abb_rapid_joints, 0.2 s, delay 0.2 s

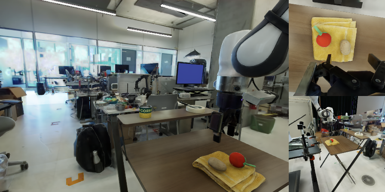R joints 7 27 1 -122 -2 149 0, 565 85 144, -1 0 -100, -17 98 0, 89. Camera 264 527 367, 90 -40 -18, -40 -92 4
MoveAbsJ [7.5,27.5,0.9,-121.8,-2.1,149.4,0.3], vmax, fine, tool0;
g_MoveTo 89.1;

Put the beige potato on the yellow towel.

Stop;
